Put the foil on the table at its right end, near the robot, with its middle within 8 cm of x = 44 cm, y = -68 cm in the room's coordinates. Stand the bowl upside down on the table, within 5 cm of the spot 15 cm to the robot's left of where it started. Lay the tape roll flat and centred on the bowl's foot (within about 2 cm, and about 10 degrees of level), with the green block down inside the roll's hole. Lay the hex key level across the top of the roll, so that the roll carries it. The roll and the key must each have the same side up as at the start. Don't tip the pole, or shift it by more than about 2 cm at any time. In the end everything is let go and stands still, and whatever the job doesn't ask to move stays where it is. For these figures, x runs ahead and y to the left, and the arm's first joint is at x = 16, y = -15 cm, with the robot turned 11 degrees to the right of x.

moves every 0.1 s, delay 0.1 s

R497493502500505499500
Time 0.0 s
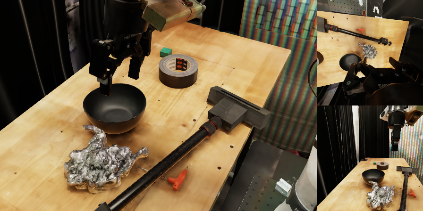C542 R480595366487597481450477417080e599515331

R495487505501510498500
R486504512502525495493
R480524518503538492493
R474547524505547490490
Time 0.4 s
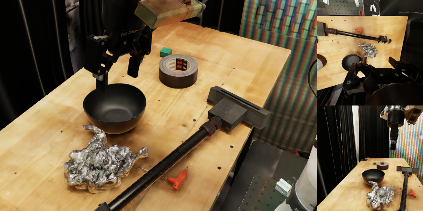C542 R478595368486598484434479428073e596515331

R470561526505551489495
R470568527505553488491
R471568527505553489495
R472565526504550490492
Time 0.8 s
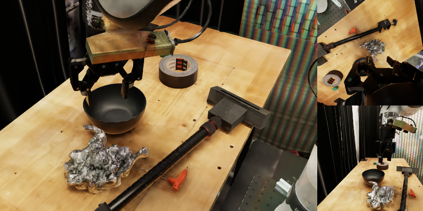C542 R470614375493600495405491472063e583514335

R472561524504546491500
R476550518503534494500
R480541513502523496500
R486524508501513499500
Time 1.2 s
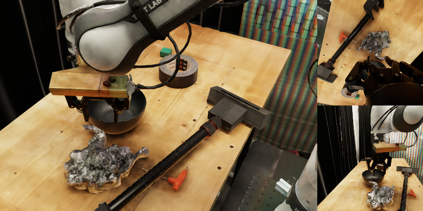C542 R465631380500600499400500509059e569515342

R491510506501507500500
R494500505501504500500
R496496504502502500500
R497496503
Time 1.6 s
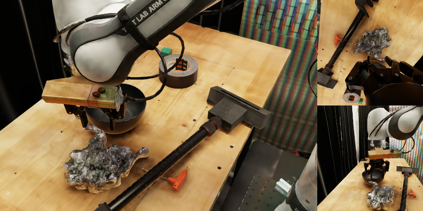C542 R463634381500600498401500514059e565516346

R498498503
R499499502
hold
hold
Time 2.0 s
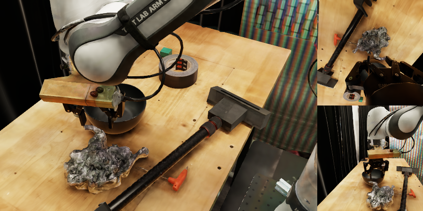C542 R463634381500600500401500515059e565516346

hold
hold
hold
R500510499
R499520499
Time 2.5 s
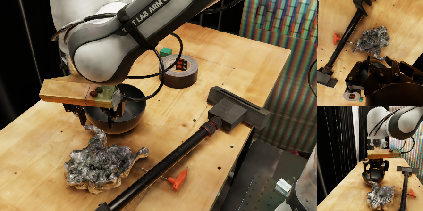C542 R463634381500600500401500515059e564516346

R498530499500501500500
R497538499
R497536499
R498532498
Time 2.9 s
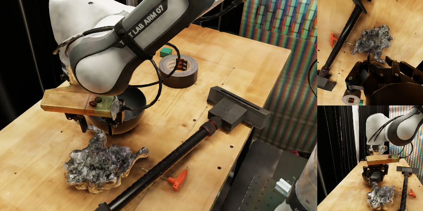C542 R462643382502600500401502516059e560517349

R499520498
R500510499
R500501499501500502460
R501496499501500502460
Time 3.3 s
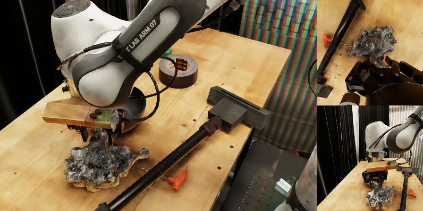C542 R462648381502600499401502516056e557519352

R501496499501500502460
R501496499501500502460
R501496499501500502461
R501497499501500502465
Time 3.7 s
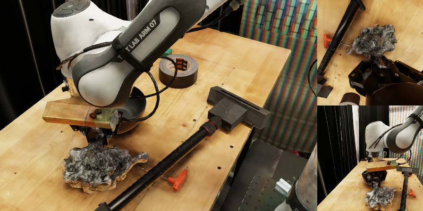C542 R462648381502600499401502516035e557519351

R502497499501500502465
R503498499501500502465
R504499498
R503500498
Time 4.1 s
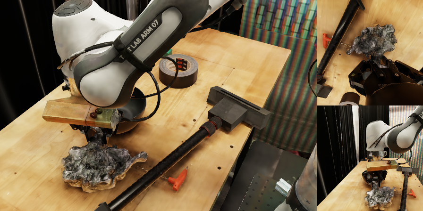C542 R462647382500600500401500516035e558518351

R502500498
hold
hold
hold
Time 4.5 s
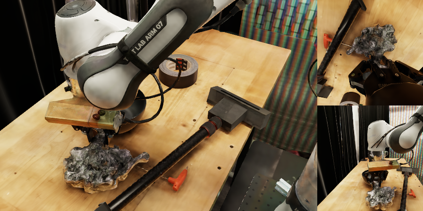C542 R463647381500600501401500516035e559518350

hold
hold
hold
hold
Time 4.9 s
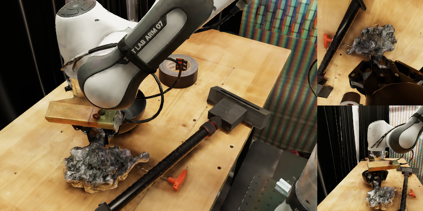C542 R463647381500600501401500516035e559518350

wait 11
R499487501
R500473502
R504452505499501499490
R511435508
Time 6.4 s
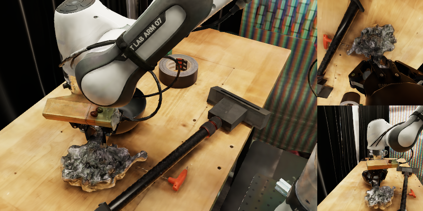C542 R461643381499600500402499517034e561517348

R523424517500503498490
R532421524500505499490
R545430534500508499490
R554440542500510498490
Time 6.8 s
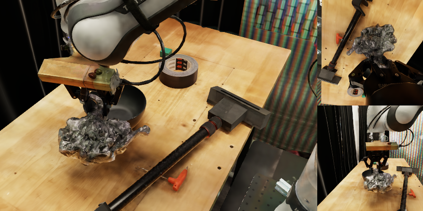C542 R466621388498600500403498523034e571515343

R562456549500512498490
R565469553500513498490
R568482554499514498490
R570492554499514498490
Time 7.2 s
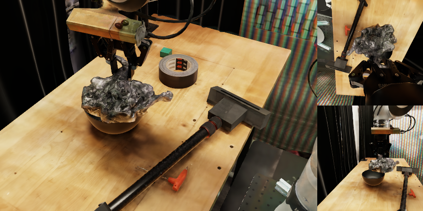C542 R483609405498600500407498537034e580513338

R570500554499514498490
R570504553500514498490
R570508553500514497490
R569511554501514497490
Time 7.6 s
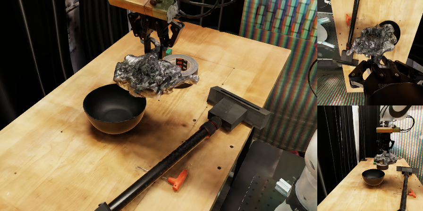C542 R502609423497600498415499552034e584513338

R568514555501514497490
R566517557502514497490
R564520559502514497490
R563522560501514497490
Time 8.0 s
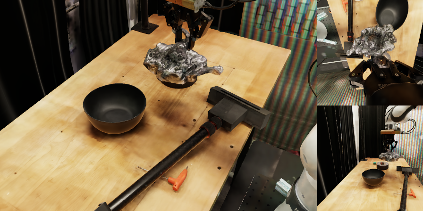C542 R521613439497600499425499566034e584513341

R562523560501513497490
R562522562501513497490
R561521564501513497490
R561520565500514496490
